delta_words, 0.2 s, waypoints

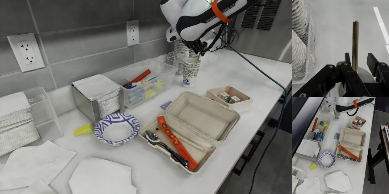R 274 255 815, 58 71 40, 57 -1 -82, 35. Camera 431, 0 54 84, 100 -1 0

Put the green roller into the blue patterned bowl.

R left 1 up 2 away 3 tipaway 0 close 1
